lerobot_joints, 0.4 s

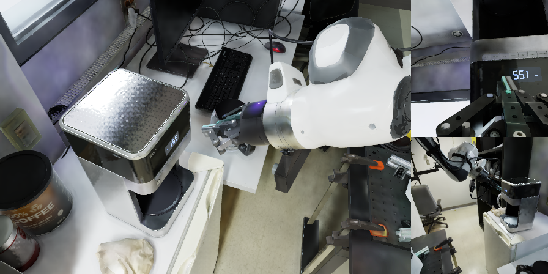R joints -40 -7 57 -139 -89 159 117, 570 147 333, 75 -21 -62, 28 96 2, 0. Camera 463 524 787, 18 -61 -77, -96 -29 0
{"j1.pos": -39.8, "j2.pos": -6.9, "j3.pos": 56.7, "j4.pos": -139.5, "j5.pos": -89.0, "j6.pos": 158.8, "j7.pos": 116.7, "grip.pos": 0}

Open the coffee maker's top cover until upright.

{"j1.pos": -39.7, "j2.pos": -3.8, "j3.pos": 57.3, "j4.pos": -136.3, "j5.pos": -92.6, "j6.pos": 160.3, "j7.pos": 114.1, "grip.pos": 0}
